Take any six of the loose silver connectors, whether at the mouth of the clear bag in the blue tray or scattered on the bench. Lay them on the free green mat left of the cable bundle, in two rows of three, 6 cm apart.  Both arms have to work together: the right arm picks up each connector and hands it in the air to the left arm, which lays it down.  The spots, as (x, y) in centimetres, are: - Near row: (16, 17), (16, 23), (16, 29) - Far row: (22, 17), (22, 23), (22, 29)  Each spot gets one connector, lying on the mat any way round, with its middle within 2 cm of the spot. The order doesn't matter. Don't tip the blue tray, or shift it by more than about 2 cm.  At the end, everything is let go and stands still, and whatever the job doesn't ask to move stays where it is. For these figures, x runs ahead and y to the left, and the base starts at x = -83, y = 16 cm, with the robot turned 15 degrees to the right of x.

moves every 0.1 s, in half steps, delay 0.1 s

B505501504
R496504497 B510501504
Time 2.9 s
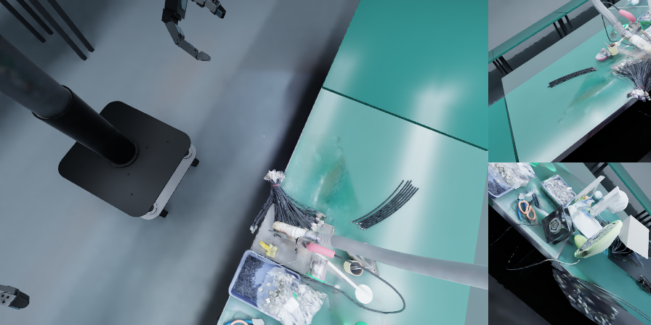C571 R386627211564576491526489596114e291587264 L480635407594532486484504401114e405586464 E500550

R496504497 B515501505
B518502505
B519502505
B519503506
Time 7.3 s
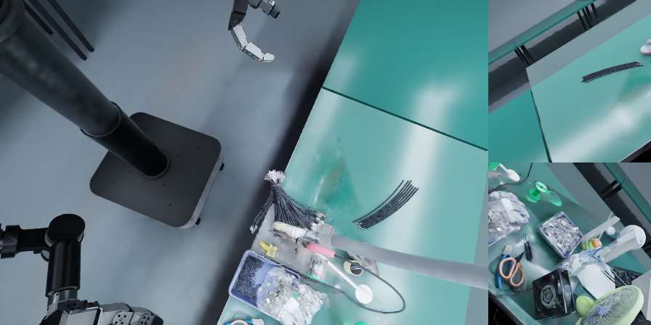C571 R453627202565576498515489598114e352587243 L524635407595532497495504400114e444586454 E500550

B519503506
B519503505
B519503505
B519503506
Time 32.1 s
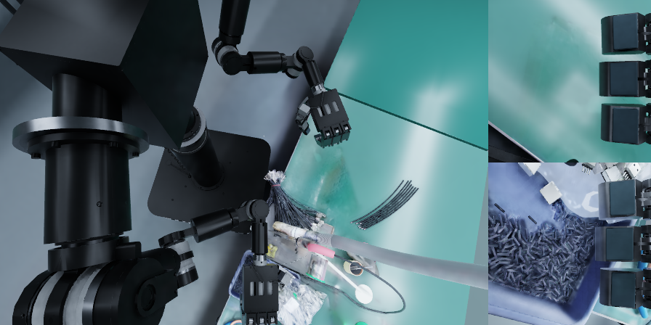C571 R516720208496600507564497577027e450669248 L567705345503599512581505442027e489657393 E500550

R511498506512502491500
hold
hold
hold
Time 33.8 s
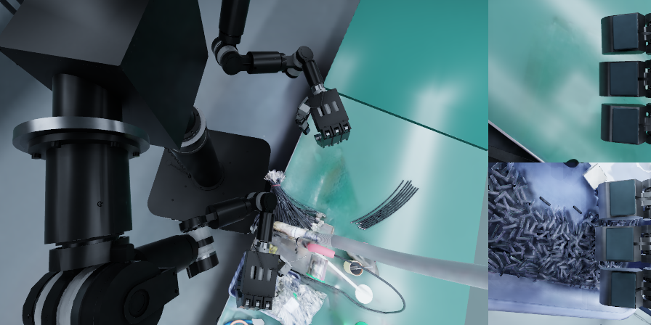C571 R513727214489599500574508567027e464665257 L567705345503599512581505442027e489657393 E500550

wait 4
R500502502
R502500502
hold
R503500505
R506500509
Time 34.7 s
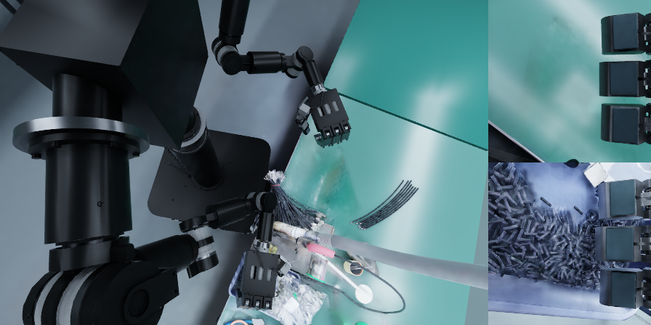C571 R513727214489599500574508567027e464664258 L567705345503599512581505442027e489657393 E500550

R508498509
R508498509
R503486505
R500476502
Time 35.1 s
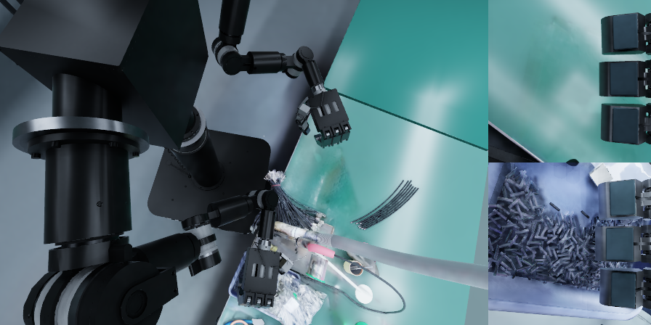C571 R514726216489599501574508567027e465664258 L567705345503599512581505442027e489657393 E500550

R507472486508500488500
R515472474516502480500
R514480468517502482500
R514486470515502483500
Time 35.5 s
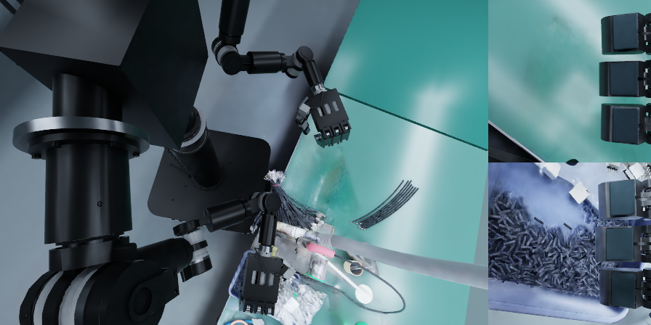C571 R516721213498600509575496566027e459666255 L567705345503599512581505442027e489657393 E500550

R507494484508502490500
hold
hold
hold
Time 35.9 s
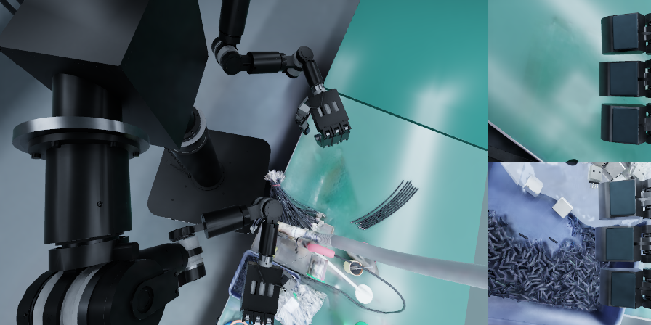C571 R518719210505599514575487565027e457668251 L567705345503599512581505442027e489657393 E500550

hold
hold
hold
R488512501500500502500
R474524503499500506500
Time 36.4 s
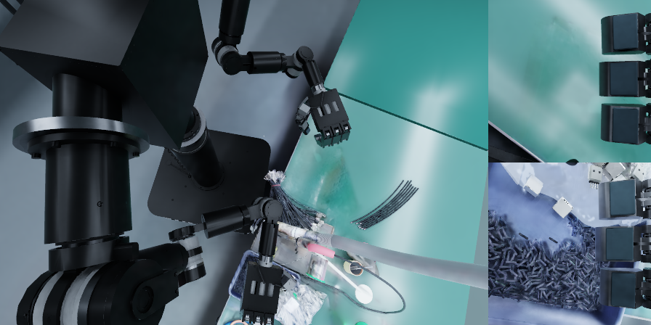C571 R517720210504599514575488565027e456668251 L567705345503599512581505442027e489657393 E500550

R478530505
R488532502
R494526501
R498518500
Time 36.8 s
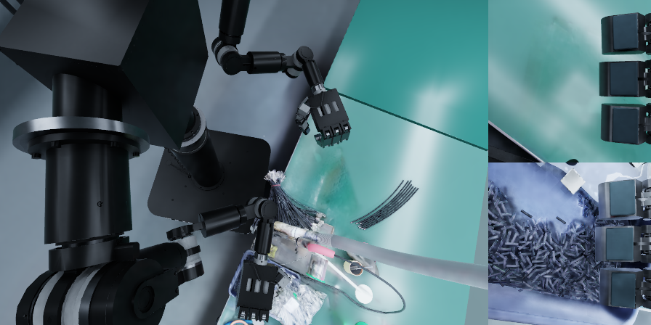C571 R514726210501599513575490565027e455668252 L567705345503599512581505442027e489657393 E500550

R500512500
R500508500
R500506500
hold
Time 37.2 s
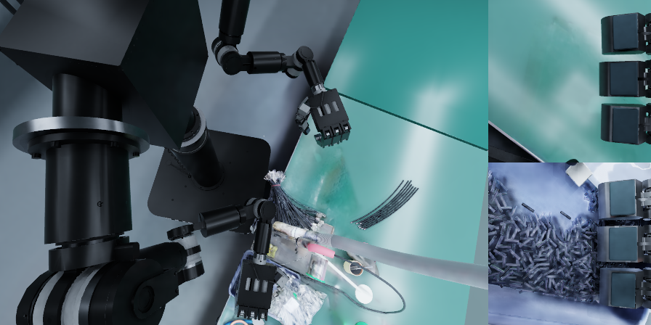C571 R513728210501599513575491565027e455667252 L567705345503599512581505442027e489657393 E500550

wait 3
R502502500
R502504500
R500504500
R500500500
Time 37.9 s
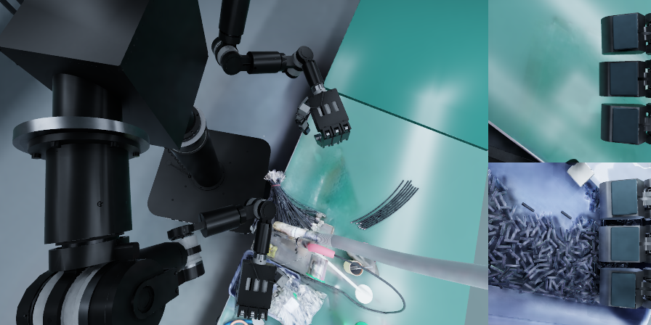C571 R513729210501599513575491565027e456667252 L567705345503599512581505442027e489657393 E500550

R500500500
hold
R500500500
R500496500
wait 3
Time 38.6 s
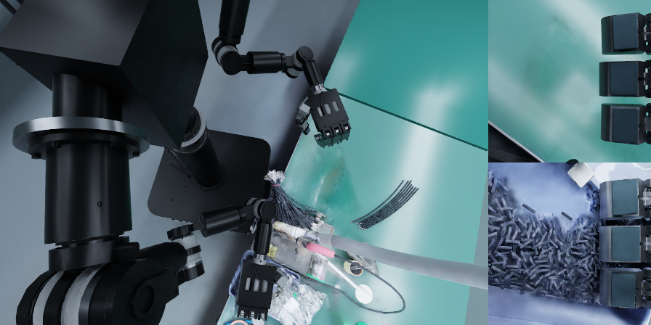C571 R513728210501599514575490565027e456667252 L567705345503599512581505442027e489657393 E500550

hold
R500502500
R502502500498500502500
R502506500498500502493
R502508500500500500493
R500508500
R500508500
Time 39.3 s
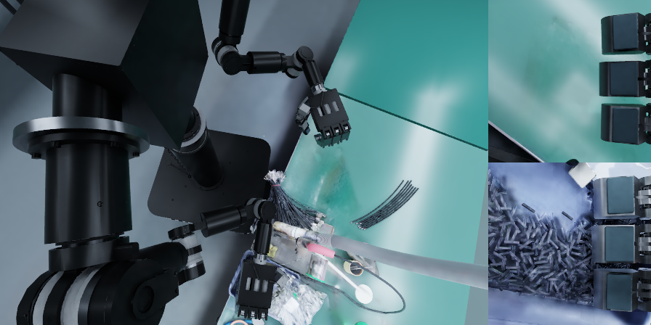C571 R513729210500599513575491565020e456667252 L567705345503599512581505442027e489657393 E500550

R500506500
hold
hold
hold
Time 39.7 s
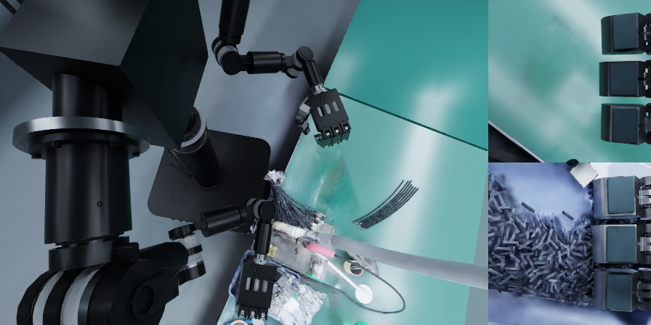C571 R513730210500599513575491565019e456667252 L567705345503599512581505442027e489657393 E500550

R500504500500500500494
R500506500500500500494
R500504500
hold
hold
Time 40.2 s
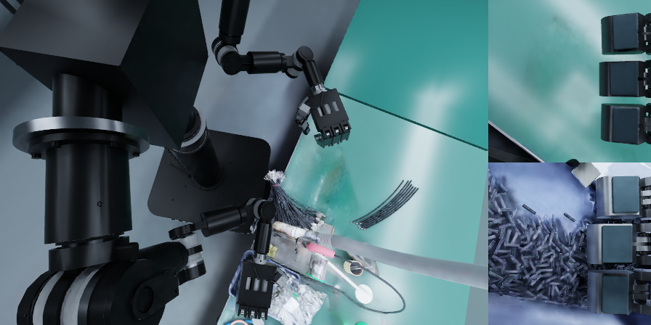C571 R513730210501599513575491565012e456667252 L567705345503599512581505442027e489657393 E500550

hold
R500498502
R500494500
R498486500
R500476500
R504472501
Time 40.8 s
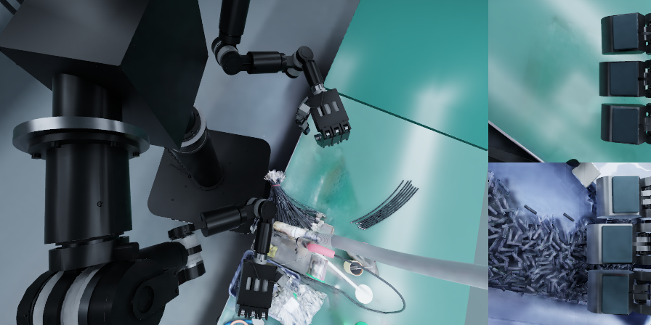C571 R513728211500599514575491565012e456667252 L567705345503599512581505442027e489657393 E500550

R507470505
R507474505
R507480505
R505490503
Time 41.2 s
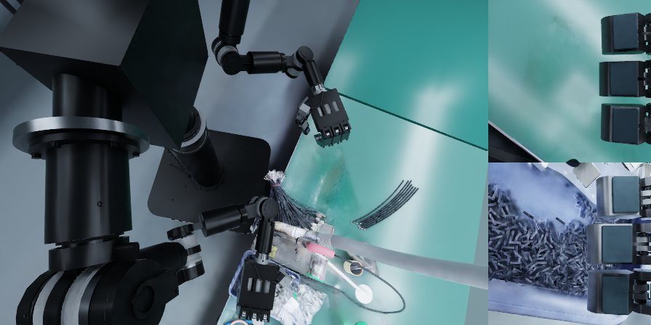C571 R514722211500599513575491565012e455667252 L567705345503599512581505442027e489657393 E500550

hold
hold
hold
R495490503 L500496500503504487500
R489480508 L500492502505508476500
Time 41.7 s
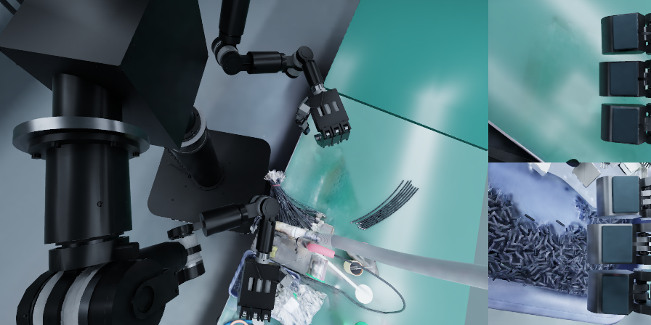C571 R515721212501599513575491565012e455667252 L567705345505599513581504441027e488657394 E500550

R484464522500488500500 L496488503508514460500e463526547
R477450536500476500500 L496486501509520445500e453534567
R477450548500460498500 L492486502510522443500
R479454556500446498500 L495484503510520443500
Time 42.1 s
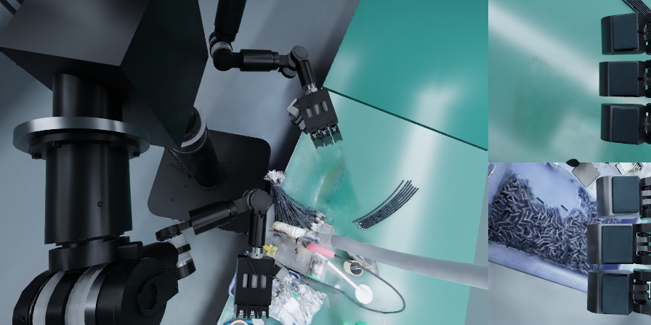C571 R511712217499599513566491575012e445668251 L567702345540590516570481432027e481661403 E500550

R478454560500440498500 L495484503510520443500e468524570
R478452560502440498500 L495486503511522445500e476526581
R483454563500442500500 L495488503510522443500
R485456564500442500500 L495486503510520443500
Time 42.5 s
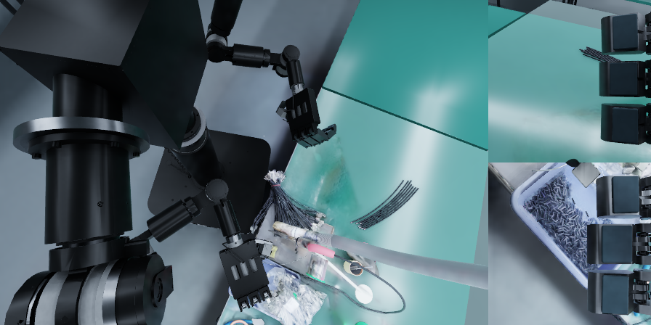C571 R507701231494599512528490596012e423667243 L567698345578562512544460420027e475666415 E500550

R500456580500440498500 L492486502511522445500
R515460593500440500500 L494488501511522445500
R524462601500440500500 L499490494510520443500
R528462604500440498500 L503490487510520443500
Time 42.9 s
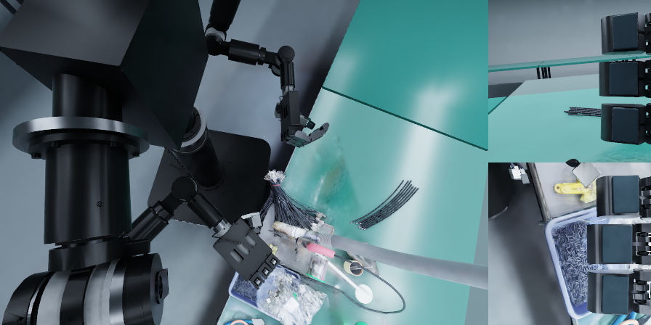C571 R508691249490599508483490598012e414664233 L567693345598519501510454412027e473667425 E500550

R533464606500442500500 L506494482512522442500
R537466607502442500500 L508496480512522442500
R555476605502444500500 L510494478510520443500
R571486602500448500500 L512494477511520445500
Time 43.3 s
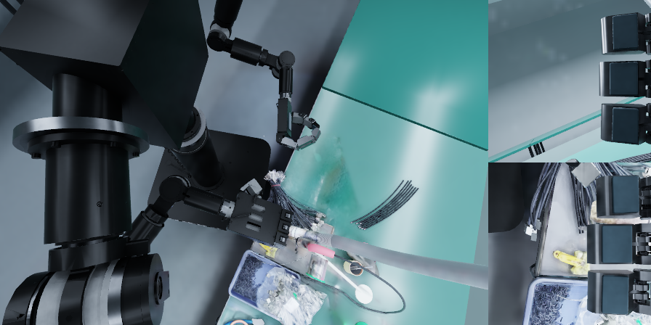C571 R516684272487599503442490581012e417666230 L568691341595475484476465410027e477669431 E500550

R580488598502458500500 L511494477510520443500
R585488592502466500500 L511492477510520443500
R593490582502486500500 L512494477510520443500
R600490575 L513494477512520442500
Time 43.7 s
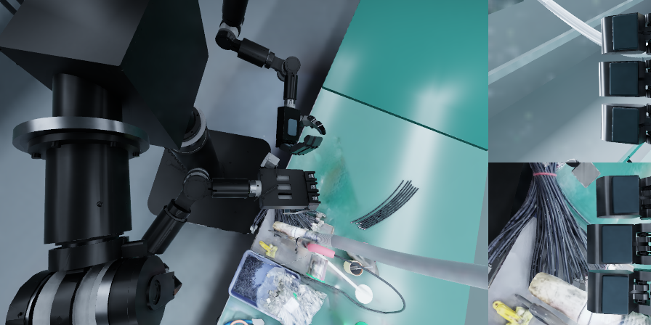C571 R536681294487599499421490561012e436670238 L570688335567434466448493415027e487670434 E500550

R599488571502506500500 L513496475511518447500
R599488571502508500500 L511494473509518447500
R592490568500508500500 L502502463506512468500
R585492564500508498500 L494510452503504487500
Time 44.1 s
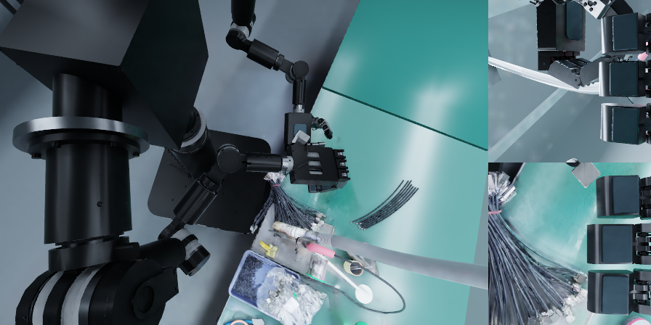C571 R554680307487599500424490564012e452668254 L571688330537419455441517421027e494670433 E500550

R561500559500508498500 L488506451
R541510551500508500500 L487504458
R528508537 L491498475
R518506527500502500500e532486514 L494492491
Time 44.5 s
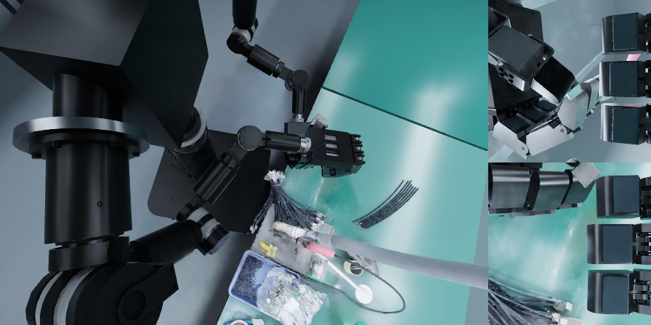C571 R566682319487599501428490568012e464662265 L569689321533418453440520422027e495669428 E500550

R509502512e523494503 L498496498
hold
hold
hold
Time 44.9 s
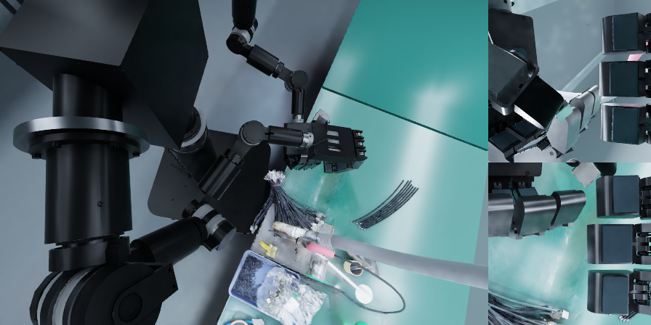C571 R568682321487599501428490569012e467661267 L568689320533418453440521422027e495669427 E500550

L495492495
L490486492
L488480490
L485476489
L488480490
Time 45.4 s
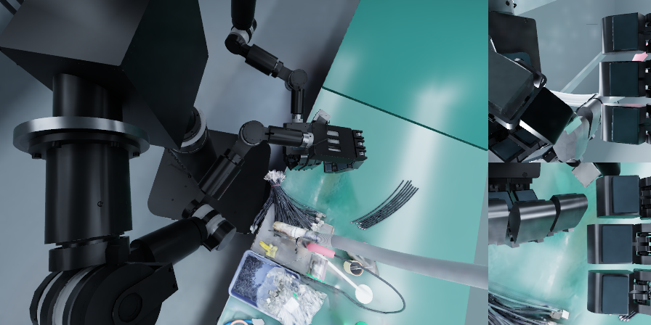C571 R568682321487599501428490569012e467661267 L567685319533418453441521422027e494669427 E500550

L491486494
L493490495
L495494497
hold
